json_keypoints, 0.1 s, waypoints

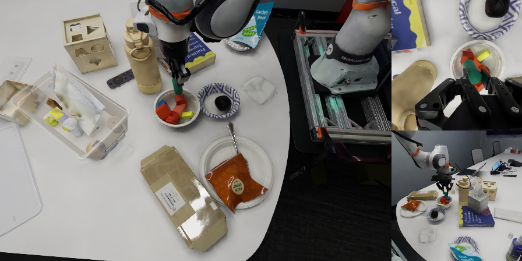R 528 150 151, 1 1 -100, -50 86 1, 29. Camera 440 581 666, 4 -45 -89, -100 -8 0
{"arm": {"points": [527.5, 148.4, 271.4, 540.6, 128.6, 151.2, 515.8, 171.1, 151.5]}}

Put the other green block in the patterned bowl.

{"arm": {"points": [472.4, 137.3, 279.7, 479.1, 129.6, 159.7, 471.6, 148.4, 159.8]}}
